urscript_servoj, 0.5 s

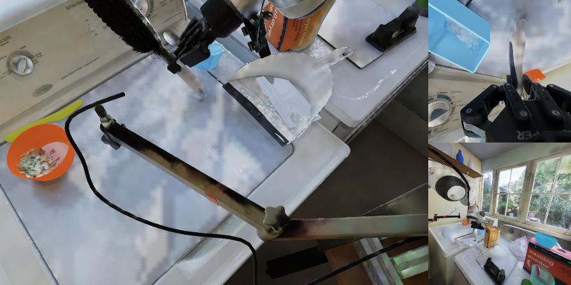R joints -4 40 50 -112 47 162 -86, 528 -482 94, 76 5 -65, 16 95 26, 23. Camera 566 -62 533, -13 -44 -89, -96 28 0
servoj([-0.0612, 0.6994, 0.8685, -1.9605, 0.8215, 2.8349, -1.4979])
rq_move(185)

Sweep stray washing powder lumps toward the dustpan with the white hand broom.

servoj([-0.0570, 0.7325, 0.8683, -1.9501, 0.8247, 2.8547, -1.5218])
rq_move(255)
